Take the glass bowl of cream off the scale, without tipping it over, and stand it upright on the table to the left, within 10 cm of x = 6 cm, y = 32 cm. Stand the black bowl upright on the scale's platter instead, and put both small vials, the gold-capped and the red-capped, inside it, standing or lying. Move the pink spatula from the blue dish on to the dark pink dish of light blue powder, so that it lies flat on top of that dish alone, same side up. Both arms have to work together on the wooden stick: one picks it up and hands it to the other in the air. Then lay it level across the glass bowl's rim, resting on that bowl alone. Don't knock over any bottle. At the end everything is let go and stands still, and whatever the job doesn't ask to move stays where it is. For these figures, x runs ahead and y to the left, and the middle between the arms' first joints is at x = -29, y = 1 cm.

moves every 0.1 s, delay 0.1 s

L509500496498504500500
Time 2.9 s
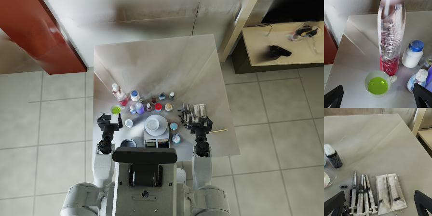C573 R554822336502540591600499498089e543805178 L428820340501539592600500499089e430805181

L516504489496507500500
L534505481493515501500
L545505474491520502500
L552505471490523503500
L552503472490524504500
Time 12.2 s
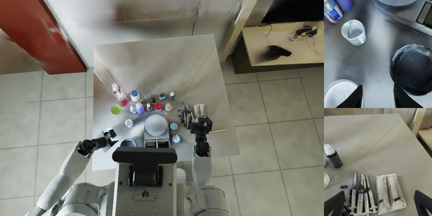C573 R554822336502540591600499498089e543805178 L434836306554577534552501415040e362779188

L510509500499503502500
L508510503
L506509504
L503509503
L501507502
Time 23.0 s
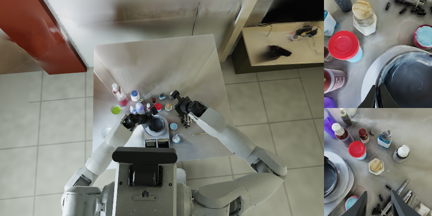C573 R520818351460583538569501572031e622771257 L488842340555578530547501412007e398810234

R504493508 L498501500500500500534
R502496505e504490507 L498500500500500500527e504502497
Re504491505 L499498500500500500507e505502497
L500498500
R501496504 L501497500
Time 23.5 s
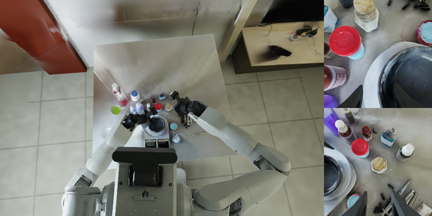C573 R521817352459584537568501573031e624766260 L487844340553579530547501412039e399810233

R500502498 L500497500
R499504497 L500498501
R500502499
hold
hold
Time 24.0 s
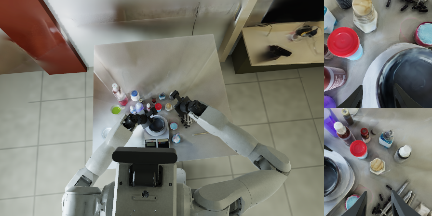C573 R521817352460583538568500573031e624766260 L487843340554579530547501412039e399810233

hold
hold
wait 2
R491502502499501499506 L498488501
R484503505498502498506 L496476503
R476504506497501498500e485503526 L498468502
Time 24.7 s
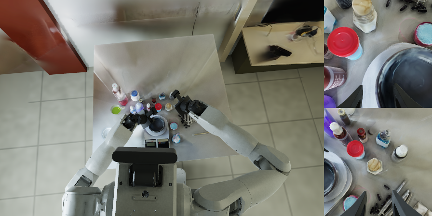C573 R521818354462584539570499571034e624766262 L487842339554579529547499412039e400810233

R473502505497500499500e487494532 L499465502
R476501509497501497500e487488537 L499471500e521507493
R478498517499503496500 L500478500
R475497519499503496500 L495483485500504496495
R468500512497502497500e476490540 L483482477501509495495
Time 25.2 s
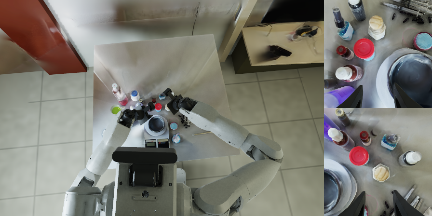C573 R512822357468588535573499568035e617766275 L484827341554578531547502412038e402811232

R469503508496501497500e477489538 L460484469502513495500
R472500512497501497500 L442487469504514496500
R474497516499502497500 L446491463502515495500
R474500511498502497500e476494528 L455494460501515495500e461478464
R476505506497501498500e478491526 L462494466500513495500e470481470
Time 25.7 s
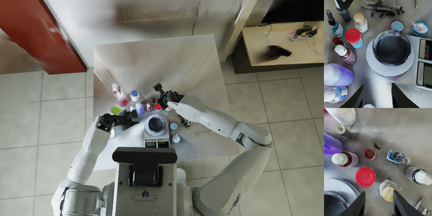C573 R500824362475592530576500565035e607764289 L464818328568570519526502403034e386804221

R478506508498500498500 L467493469500512495500
R481508512499501498500 L470496475500510496500
R482516508e480494519 L471497479500508497500
R484520504e484490518 L478498483499507497500
R488516505499500500500 L482498485499506498500
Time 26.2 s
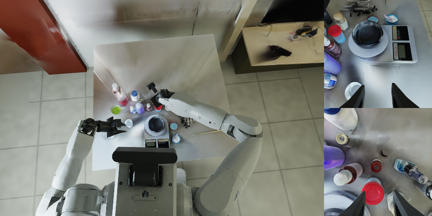C573 R492832364479594526577500564035e598762299 L449814316577564506507501400034e375797211

R492507511 L487499489500504499500
R494508507e493491511 L490500491500503499500
R495508502e495488511 L493500494
R496504503 L496500496499502499500e490492499
R495498506 L497501497e490492501
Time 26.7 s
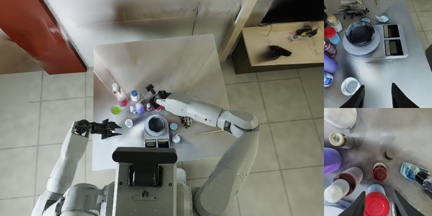C573 R490838365479595525577500563035e594758303 L444813312579562502501501400034e371794208

R496501503 L497501499
R496501500
R496500499
R497500499
R498500499
R497500499
R498500499
hold
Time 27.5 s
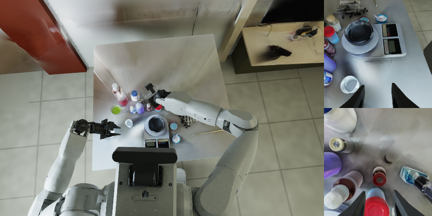C573 R489838367479594526577500563035e593758304 L443812312579562501500501400034e369792208

hold
hold
R499506503
R497513506
R496517507
R495518503
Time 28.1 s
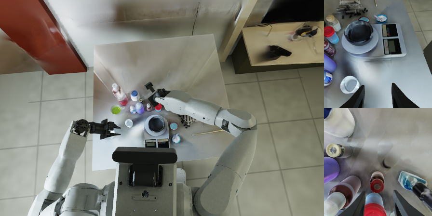C573 R488840370478594527577500563035e592759305 L443812311579562501500501400034e369792208

R496517499
R498513499
R498507500
R499505501
R499503500500500500464
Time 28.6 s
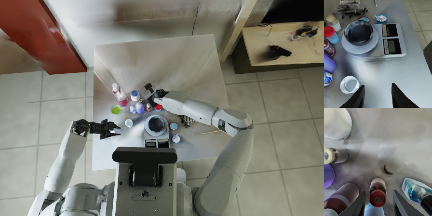C573 R487845370478594526577500563035e589761305 L443812311579562501500501400034e369792208

R500503499500500500464
R500503498500500500478
R500503498500500500481
R500503498499500500481
R500502498499500500481
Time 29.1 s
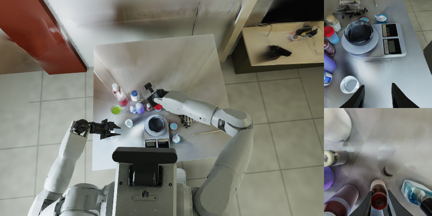C573 R487845371478594527577500563019e589761305 L443812311579562501500501400034e369792208

R500502498
R501502498
R501502499
R500502499
R500502499
R501502499
R501502499
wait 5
R502488501
R504476503
R501456503
R500442507
R498442505504494501490
R499454496504488501490
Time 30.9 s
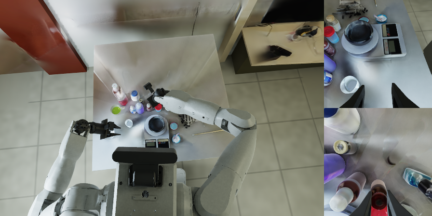C573 R487835367478595523576502564019e592757305 L443812311579562501500501400034e369792208

R502474476503478500490e520468504
R505486464502472500490e522467502
R505487463501471500490
R502479473503473501490
R500477483505478501490
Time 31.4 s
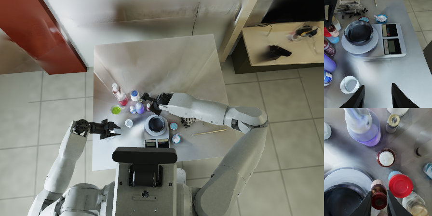C573 R488830349470595510543504590019e600746306 L443812311579562501500501400034e369792208

R499478488505482502490e509487499
R498484484502483502490e508496496
R500492479501483501490
R502496471500481500490
R500489472501478501490e506492499
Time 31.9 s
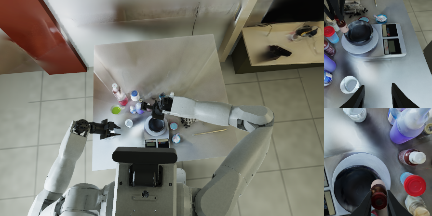C573 R489827337467594501511503599019e604739306 L443812311579562501500501400034e369792208

R496485486504481502490e505500496
R495492492504487502490
R499511491501493500490
R497519494500496500490e497523493
R493512503502498501490e498529490
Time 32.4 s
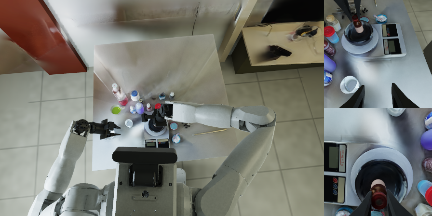C573 R490829328468594493486502599019e605739305 L443812311579562501500501400034e369792208

R494509505e499527489
R498508499
R499503500
R497496504501500501514e502514492
R498495505501500501514e503517489
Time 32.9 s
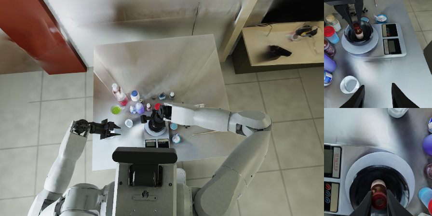C573 R488833328467594494484501599019e605748301 L443812311579562501500501400034e369792208

R498498501501500501513
hold
R500495504
R498493507
R499495505
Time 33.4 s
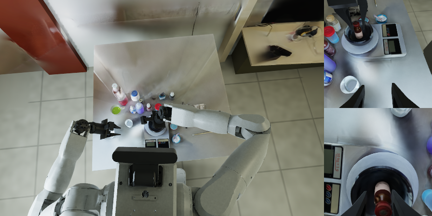C573 R488834327466594494484501599031e605753299 L443812311579562501500501400034e369792208

R499497502
hold
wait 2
R503489501
R506478502500501500500
R506474513500499502500e509495495
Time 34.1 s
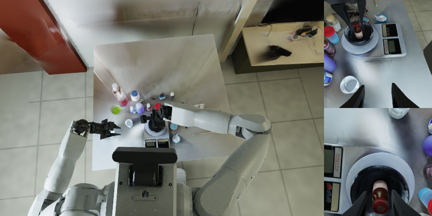C573 R488831328466594494484501599031e605752299 L443812311579562501500501400034e369792208

R504476524501497504500e506497497
R496494536500493507500
R489510538497489509500
R486512549497489510500
R480506552498488512500e469519513
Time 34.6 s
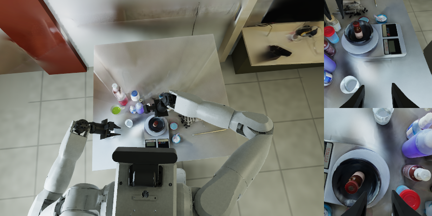C573 R488826342457590487473501596031e604750300 L443812311579562501500501400034e369792208

R482504550497489511500e466523511
R483509545496491511500
R487519528494490507500
R487516527495491507500
R487507527497493506500
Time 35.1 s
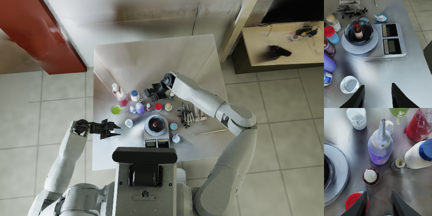C573 R483829365446580474456499590031e589757307 L443812311579562501500501400034e369792208

R487504525498494506500
R488505519498495505500
R487508514498496504500
R486510508498497503500
R484512502498498502500
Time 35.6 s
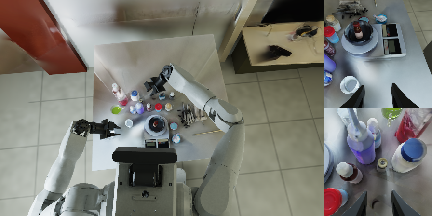C573 R479832375443575466448498585031e576759312 L443812311579562501500501400034e369792208

R485517495
R486519492500499500500e485515496
R488516491e489514495
R490514491
R493510494
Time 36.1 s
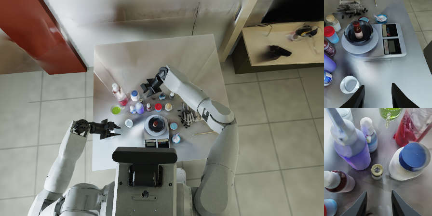C573 R474838374443574465446498584031e569764312 L443812311579562501500501400034e369792208

R494507497
R495505497
R495505496
R497504496
R498503497
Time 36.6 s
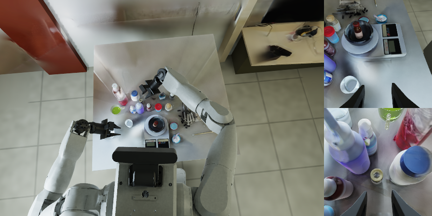C573 R472839373442574465446498584031e568765312 L443812311579562501500501400034e369792208

R498503498
R498502499
R498502498
R499502498
R499502499
hold
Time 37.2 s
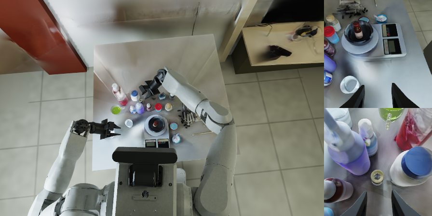C573 R471840373442574465446499584031e567765312 L443812311579562501500501400034e369792208

hold
hold
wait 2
R497505496
R493511492
R490516489
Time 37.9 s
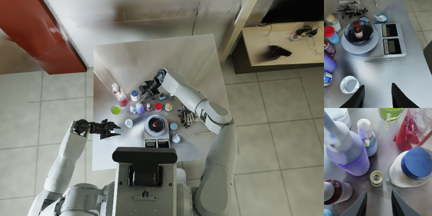C573 R471841373442574465447498585031e567766312 L443812311579562501500501400034e369792208

R488517487
R489513491
R492508495
R496505498
R498503499
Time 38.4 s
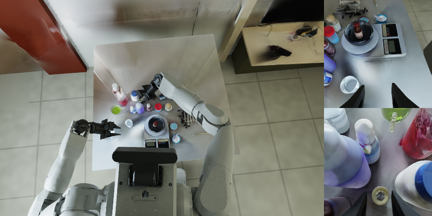C573 R466847368442574464446499584031e564769310 L443812311579562501500501400034e369792208

R499502499500500500468
R499502500500500500468
R499501499500499500480
R500501499500500500480
R501501500500500500480
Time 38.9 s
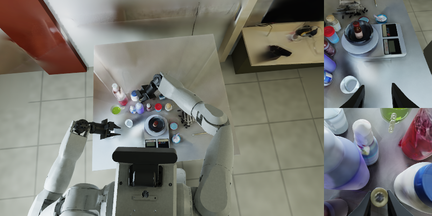C573 R465848368442573464446498584020e563769310 L443812311579562501500501400034e369792208

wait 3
R502488501
R503476503
R502457503
R502443508
R507442509
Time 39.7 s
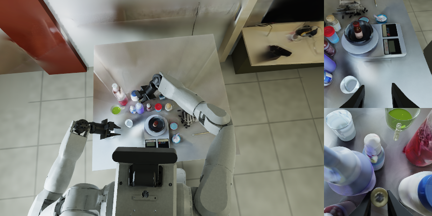C573 R466841366443573463445500583020e567767310 L443812311579562501500501400034e369792208

R512451507e524485502
R532475498e534494491
R548495490
R561508481
R565509478
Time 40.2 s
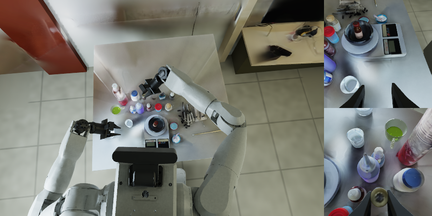C573 R476823366441573465445497584020e582761309 L443812311579562501500501400034e369792208

R551502466
R537498454
R523496448e542503466
R516496448e534505467
R511499454
